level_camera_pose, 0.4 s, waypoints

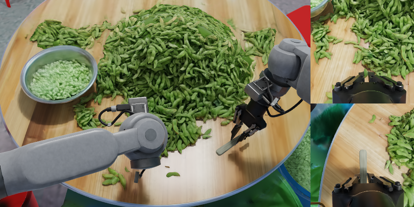R 232 830 458, -27 94 -21, -60 0 80, 17. L -44 806 435, -6 90 44, 99 0 14, 8. Camera 885, 0 81 58, 100 0 0
R558707365473594479440500580017 L489701359494590544599500514008

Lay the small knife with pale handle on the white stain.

R569707374469594486459500591014 L499699370495587548600500510007
